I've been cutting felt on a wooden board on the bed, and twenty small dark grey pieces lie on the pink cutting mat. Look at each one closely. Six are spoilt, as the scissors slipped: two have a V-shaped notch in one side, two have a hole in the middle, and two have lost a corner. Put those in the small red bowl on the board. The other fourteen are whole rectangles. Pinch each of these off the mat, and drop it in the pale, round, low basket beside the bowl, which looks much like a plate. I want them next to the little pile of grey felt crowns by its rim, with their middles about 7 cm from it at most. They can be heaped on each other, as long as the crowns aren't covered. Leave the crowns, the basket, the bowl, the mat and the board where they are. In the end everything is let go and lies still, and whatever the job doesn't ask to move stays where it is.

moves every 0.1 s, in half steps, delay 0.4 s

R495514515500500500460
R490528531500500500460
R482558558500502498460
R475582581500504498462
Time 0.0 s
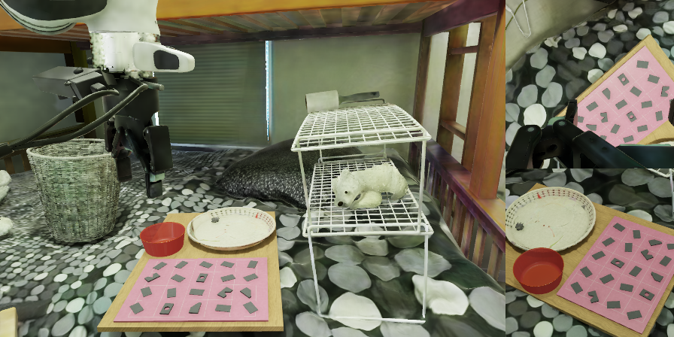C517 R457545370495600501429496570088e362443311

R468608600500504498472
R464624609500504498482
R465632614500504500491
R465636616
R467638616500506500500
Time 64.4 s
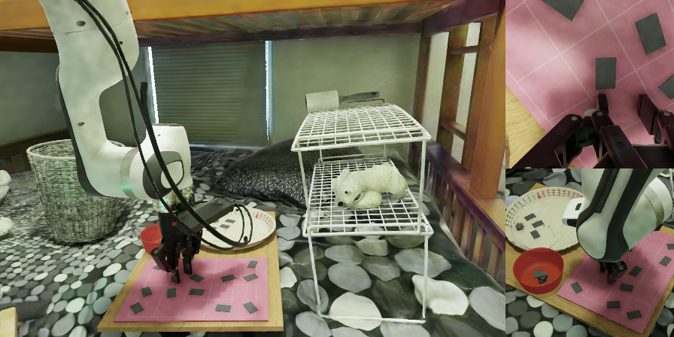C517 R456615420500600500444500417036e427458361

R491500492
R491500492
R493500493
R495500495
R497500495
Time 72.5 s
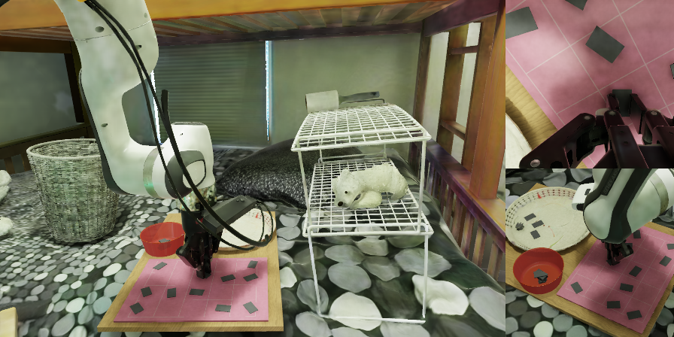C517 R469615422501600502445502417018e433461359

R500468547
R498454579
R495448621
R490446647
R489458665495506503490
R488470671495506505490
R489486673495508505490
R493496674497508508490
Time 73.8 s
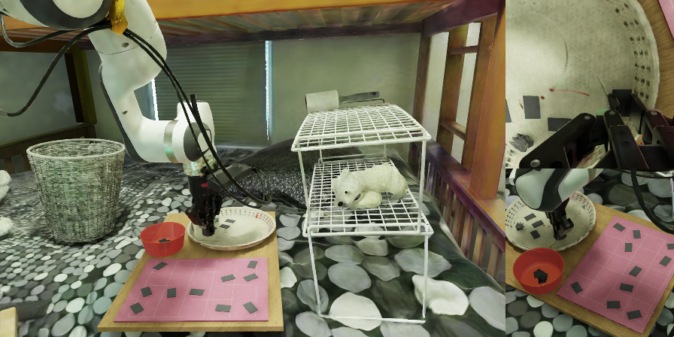C517 R467608463503600502448504414018e432471374

R503500531497508506490
R501488518497508504490
R496490509497508506490
R493490505497506506490
R491488504497506506490
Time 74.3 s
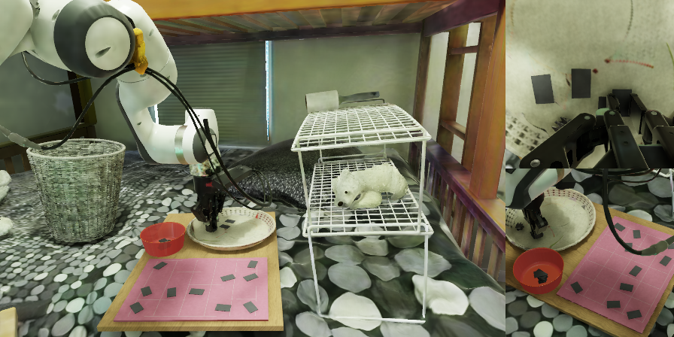C517 R467614479501600502448502415018e433484384

R491488504497506506490
R491488503497506506490
R491488503497506504490
R491490503
R493490503
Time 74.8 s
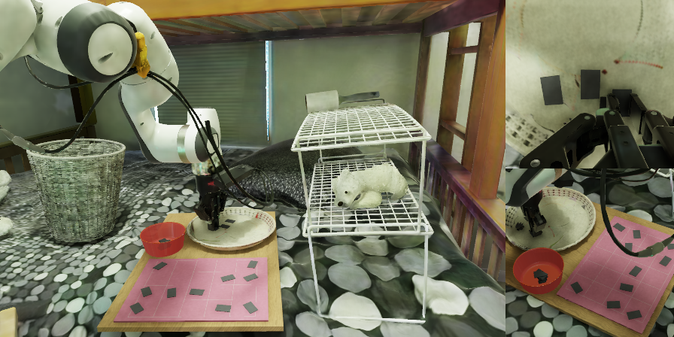C517 R468614480501600502447502415018e433485385

R498490502
R500490500
R502492498
R503494496
R501494496
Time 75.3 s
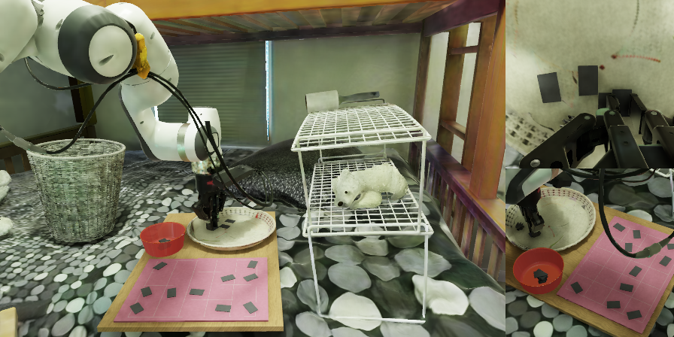C517 R467614480499600501445500416018e433486385

R501494496
R501494496
R501494496
R501496496
R501496496
R499498496
R499500496
R499502496
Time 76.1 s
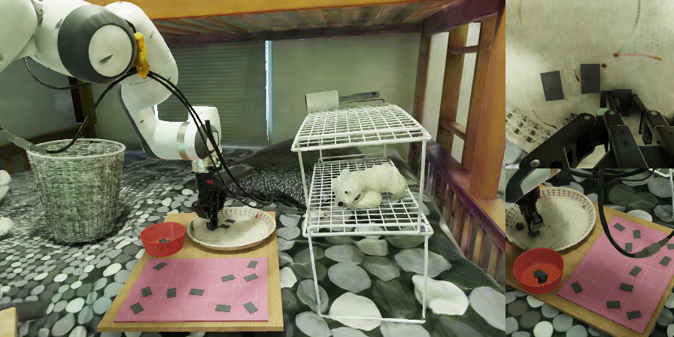C517 R467613481500600501445500417018e433486385

R499502496
R499502496
hold
hold
hold
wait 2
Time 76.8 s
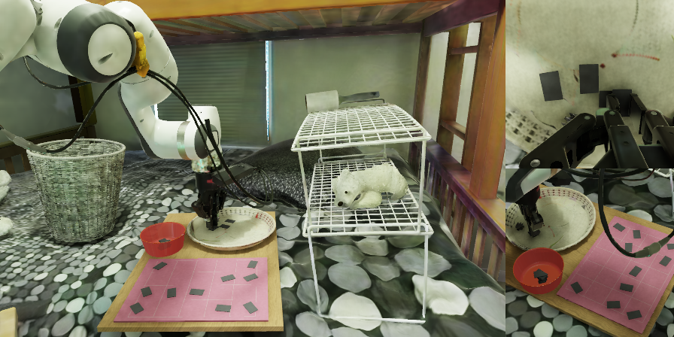C517 R467613480500600500445500417018e433485385

R500494502500500500518
R500490502500500500518
R498478487500506500518
R493468472500512500510
R485464434500524500500
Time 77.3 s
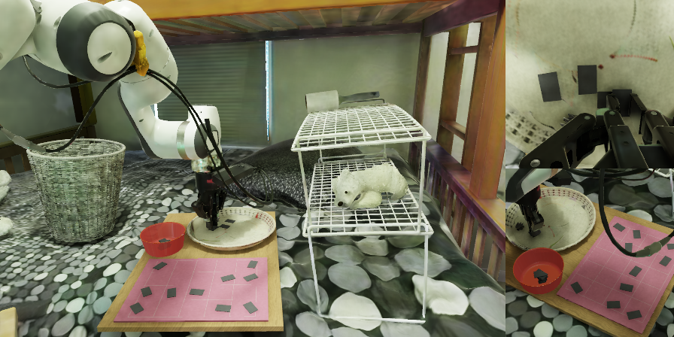C517 R467613480500600500445500417018e433485385

R479460403502532500500
R473462369502538500500
R469466346504540501500
R465470331502542498500
R462474327504542499500
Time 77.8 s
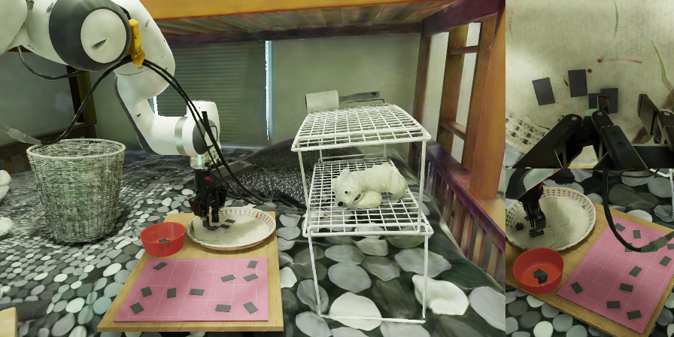C517 R467609476500600499439499421036e432480382

R460476326504542499500
R459478330505542497500
R466482339507542495500
R470484348509542494500
R476488372512542492500
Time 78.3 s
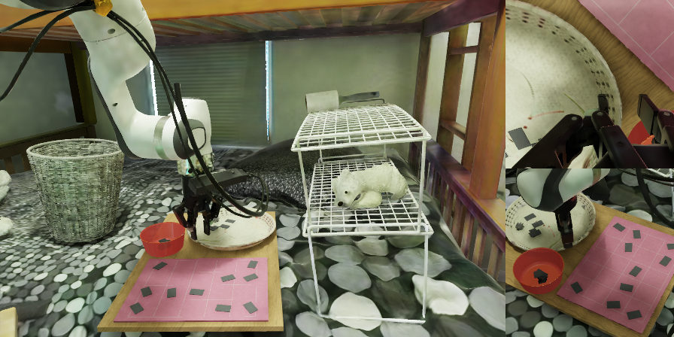C517 R463606449499600499421498439036e427463369

R485494390512542492500
R488504421509538494500
R492516444507534495500
R494528475505522497500
R495538495504510499500
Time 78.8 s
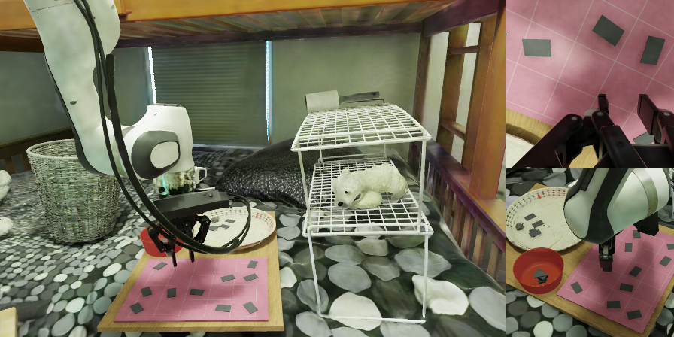C517 R457606418500600501407501463036e419452358

R494538509502502500500
R495540515500498502500
R499536516
R505532519
R508526522502494498500
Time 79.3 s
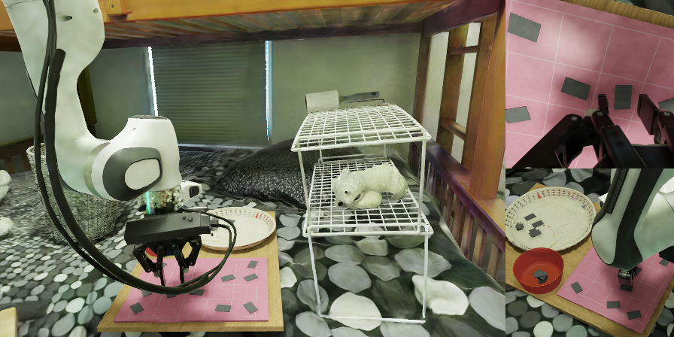C517 R455609405501600502402502481036e418450355

R510522524502494498500
R512516526502494498500
R513514529502494498500
R515512529503494496500
R515510529503494496500
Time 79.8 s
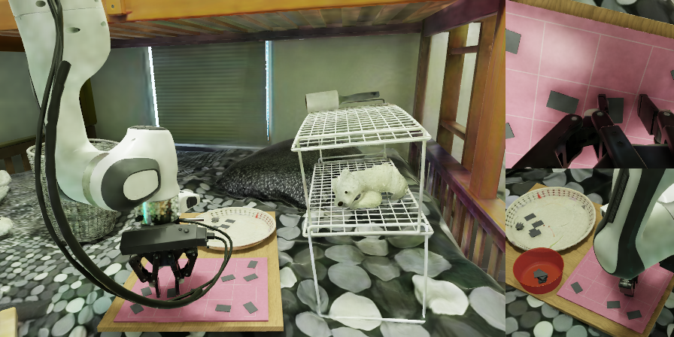C517 R452614403499600500402499482036e420452357

R513510529503494496500
R512510524
R509510518
R504506509
R502502502
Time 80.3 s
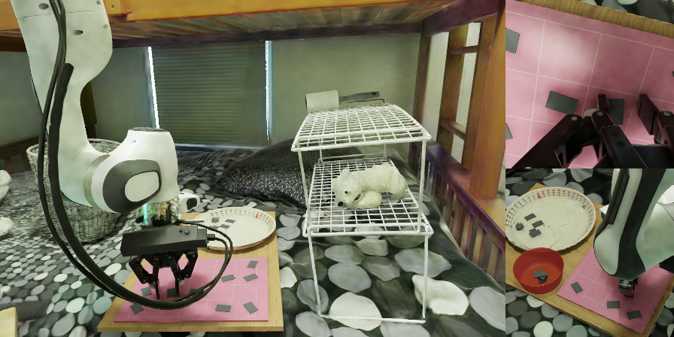C517 R453614404499600500402500481036e420452358

hold
hold
hold
R498500500
R498498498
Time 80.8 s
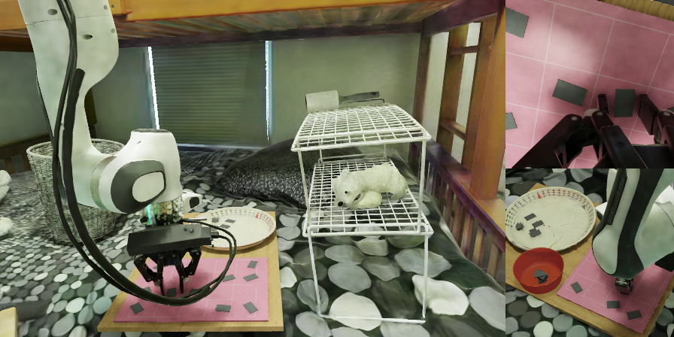C517 R454615407500600501402501479036e422453359

R498498498500500500464
R498498498500500500464
R498498498500500502467
R501498496500500502478
R500500500500500500482
R500500500500500500482
R500500500500500500482
hold
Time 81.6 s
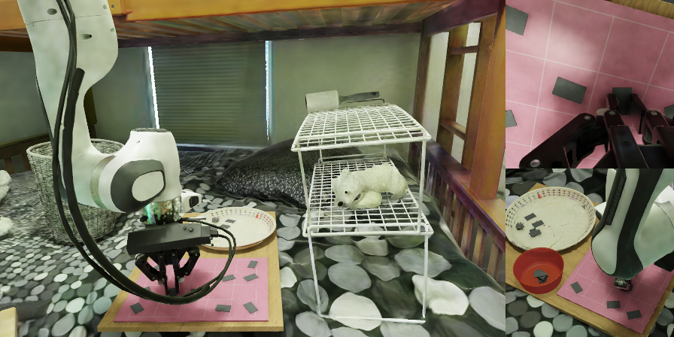C517 R454615407501600501402501479018e421453360

R503486509
R505474517
R514460555
R523448587
R533446624
R540450649495502503490
R541464668495502505490
R541478678495502507490
R540492682497504508490
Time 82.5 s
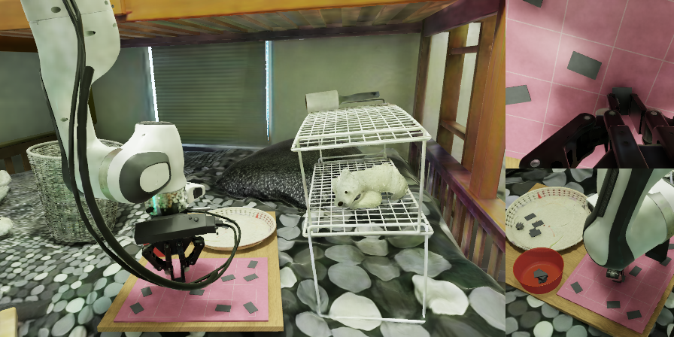C517 R457612415502600503402503478018e421454361

R542500684496504509490
R542508684496504509490
R544514687496502509490
R538518671496502509490
R533522654496502509490
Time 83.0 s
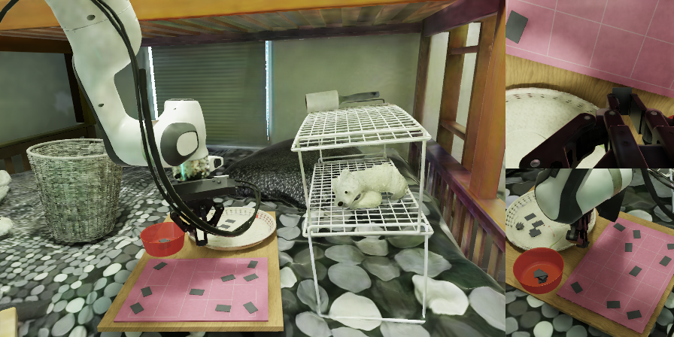C517 R466605445504600503403505478018e424461369

R523524618496504509490
R518522591498504510490
R508516558499504508490
R502506537499502508490
R496494522499502508490
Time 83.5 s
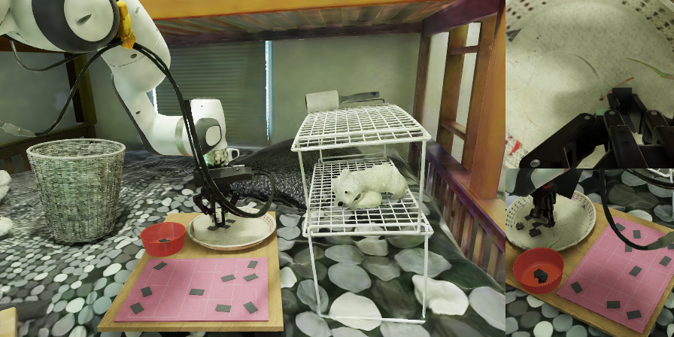C517 R474609474504600501403504478018e429478383

R492484513497502508490
R488480508497502508490
R487482506497500508490
R485482503497500508490
R485480503497500508490
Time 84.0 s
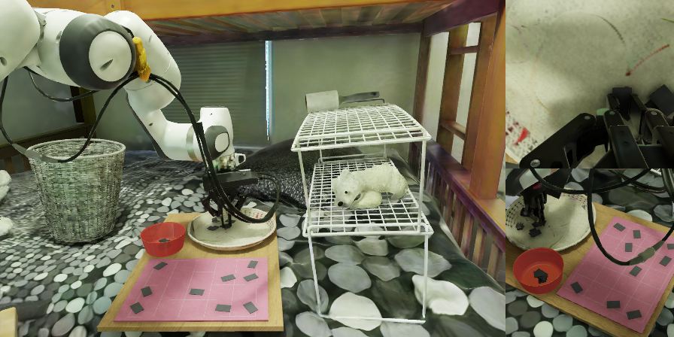C517 R478614483504600502402504479018e431490389

R487482504499500508490
R489486502
R494490499
R497494495
R499496494
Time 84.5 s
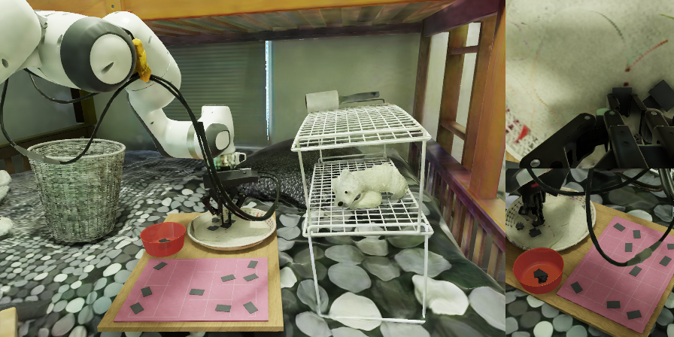C517 R477613484502600501402502480018e431491390

R499496494
R499496494
R499496494
R499496494
R499498494
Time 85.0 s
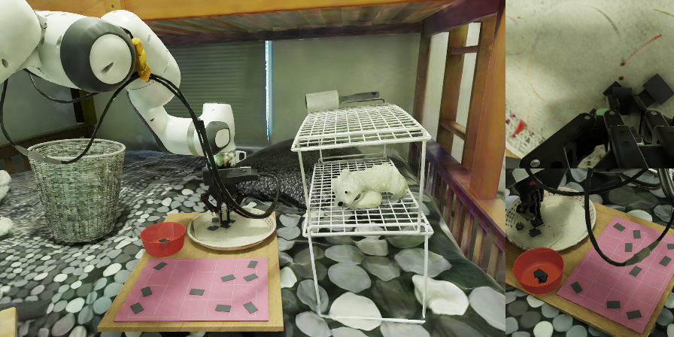C517 R476612485500600501402500479018e430491390

R497498493
R497500495
hold
hold
hold
hold
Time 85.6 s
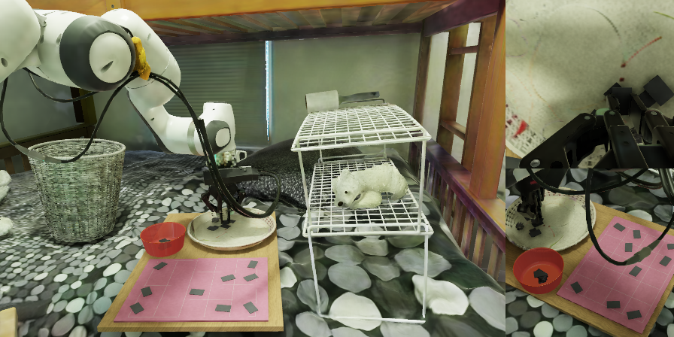C517 R477612484500600500402500479018e431490390

hold
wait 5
R502496502500500500518
R502490502500500500518
R508480487500506500518
R514470470500512500510
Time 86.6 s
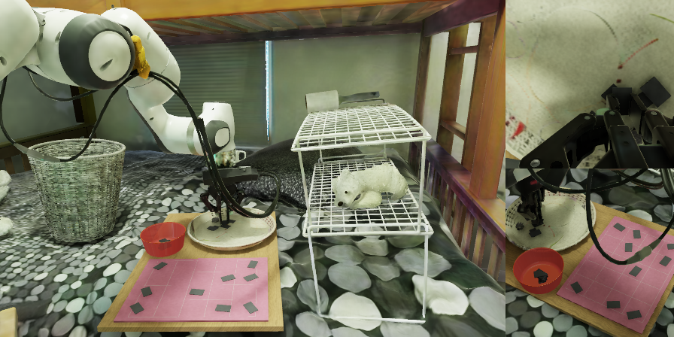C517 R476612484500600500402500479018e431490389

R527466428500522500500
R540466393500530500500
R552472357500536498500
R558478334498538498500
R562484326501540496500
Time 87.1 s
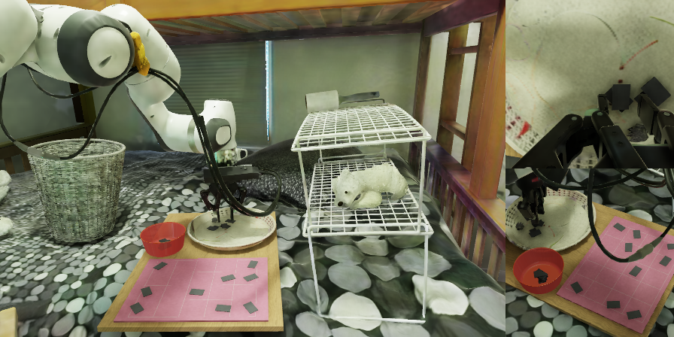C517 R477610482499600501402499481036e431487387

R563486329503540494500
R559490350506540491500
R554492369508540491500
R538502399505536493500
R526510423503534494500
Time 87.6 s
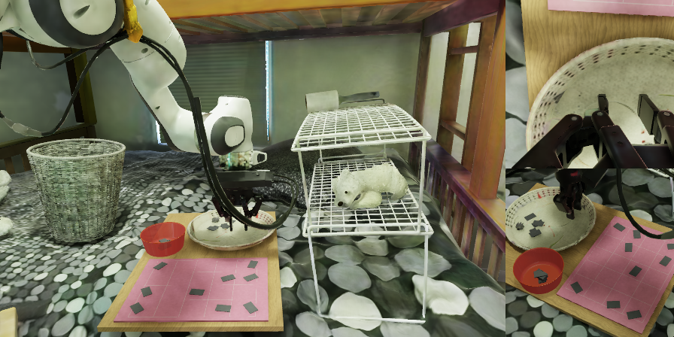C517 R489606458499600501400499501036e434475377

R510526455500524498500
R498538477500514500500
R491538492500508500500
R494538499498506502500
R498534502
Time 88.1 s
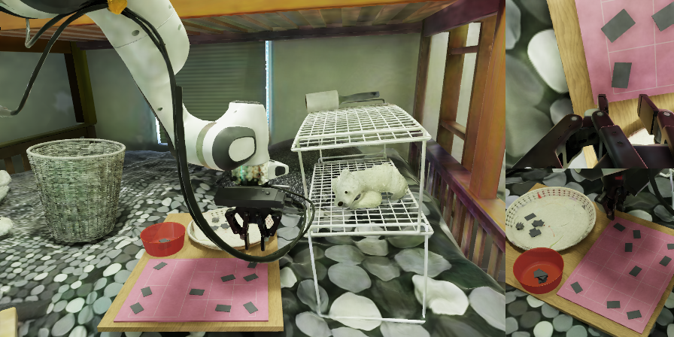C517 R499608434502600503403501523036e435468368

R503530505
R505524505
R507522507498504498500
R509516508
R510514510
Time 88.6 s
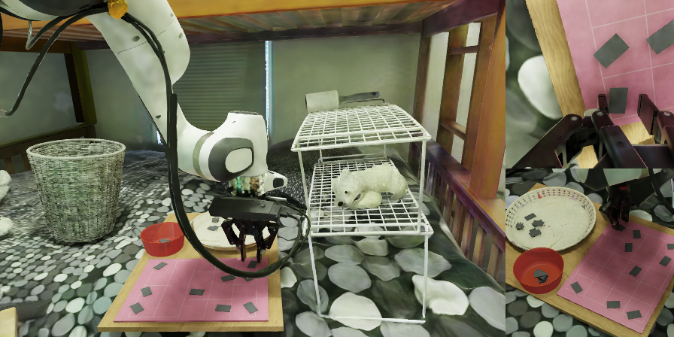C517 R496613431500600501403500526036e436469368

R512512510
R512510510
R512510510
R512510510
R512510512
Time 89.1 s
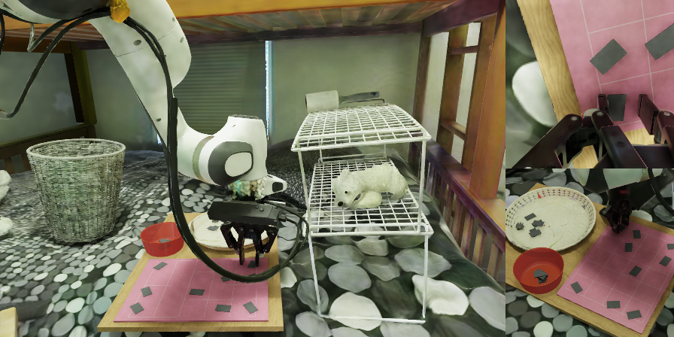C517 R495614430499600500404499527036e436470368

R510508512
R509506508
R508504503
R506500501
hold
hold
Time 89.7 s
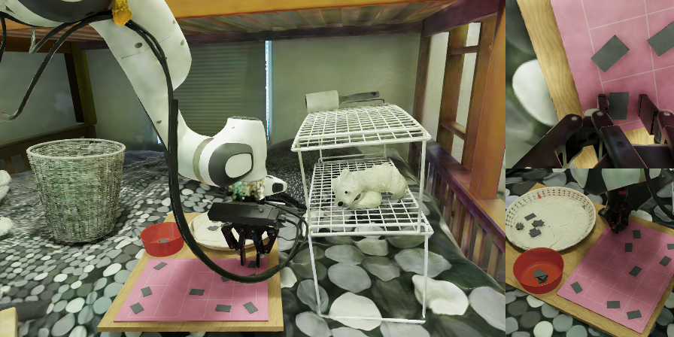C517 R496615431500600500404500528036e436471369

hold
hold
hold
hold
hold
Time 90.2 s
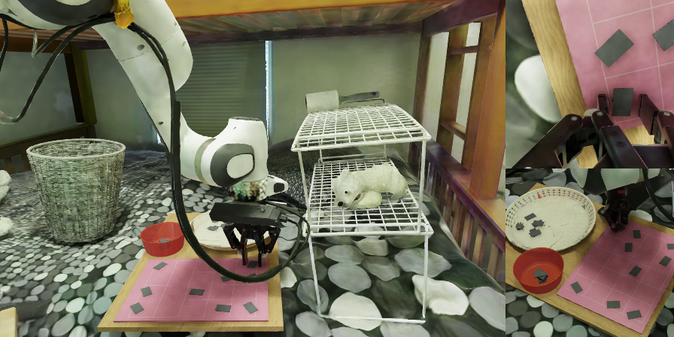C517 R497615432501600500404501528036e436471370

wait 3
R498498498
R498496498
R498496498500498502464
R498496498500500502464
R499496496500500502467
R499498496500500502478
R495484503500500502482
R494470513500500502482
R483454550500498502482
R473438584
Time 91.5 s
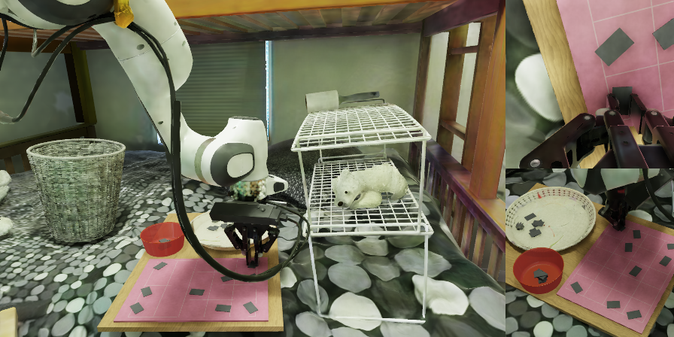C517 R497615432501600500404501528018e436471370

R461434627
R452438656
R448452676
R449472682
R455496685
R460516686
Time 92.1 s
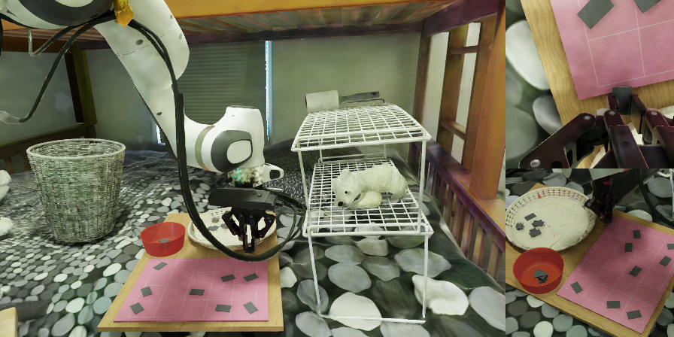C517 R494609443500600501404500527018e434472373

R470532667
R479544653
R490550614
R497550585
R502542555
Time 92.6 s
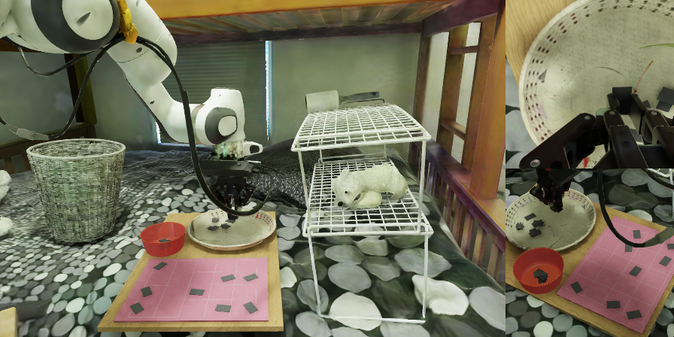C517 R483603475500600501404500526018e429480384

R506528536
R504514525
R501502518
R498496514
R494494511
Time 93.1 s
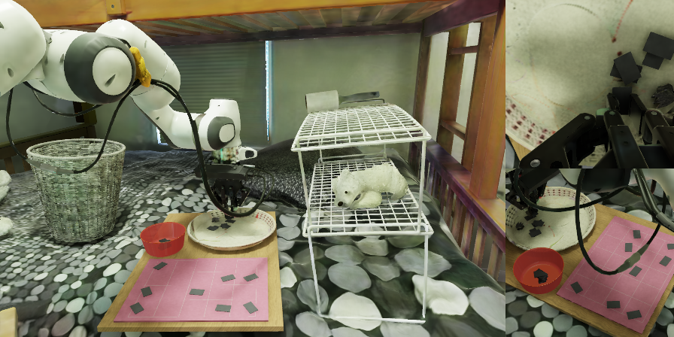C517 R480611491500600501404500527018e429497394

R492496511
R492498509
R495500507
hold
hold
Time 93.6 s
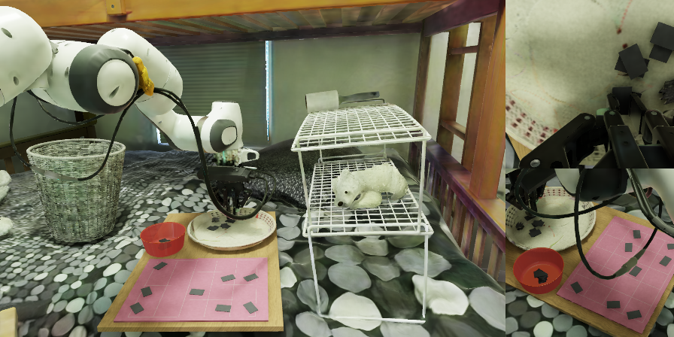C517 R481612492500600501404500527018e429501395

R502502498
R503500496
hold
hold
hold
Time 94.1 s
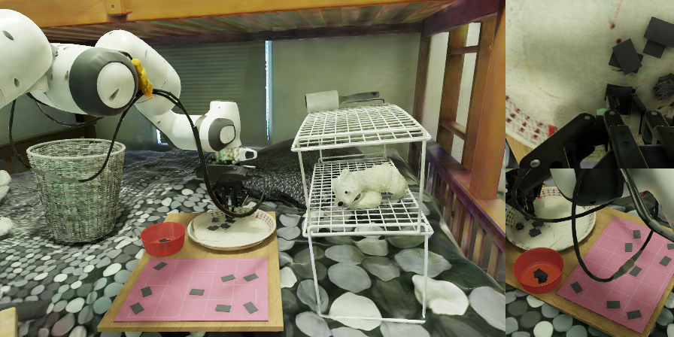C517 R480612494500600500404500527018e428502395

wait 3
R498492500500500502516
R498488500500500502516
R491470492500504502516
R487452483502506502508
R464436449500510502500
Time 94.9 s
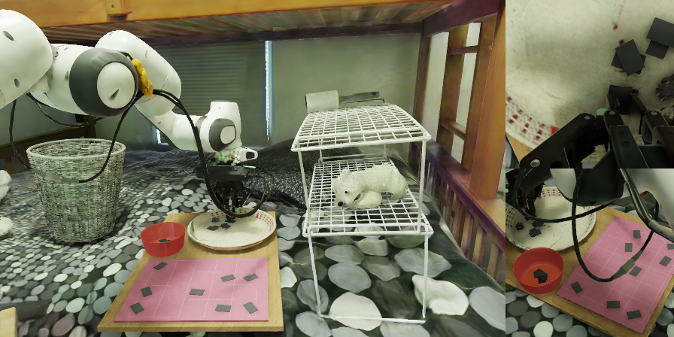C517 R481612493501600500404501527018e428502395

R440424414500512502500
R417426375500514502500
R398432343502516502500
R384444319502518502500
R372460296499518504500
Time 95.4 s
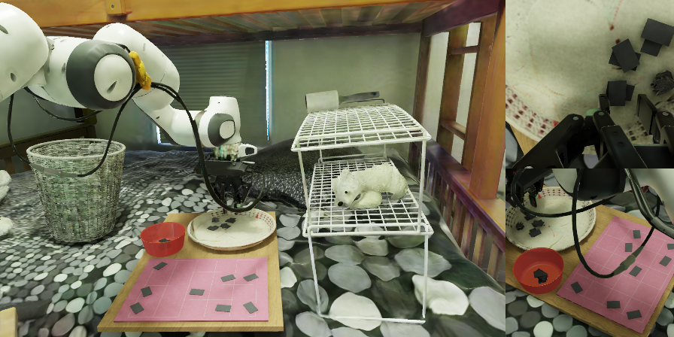C517 R480608492501600500404501530034e427496394

R361484278497518506500
R356500273497516506500
R365508289502516500500
R380502310509518497500
R402512346513518496500
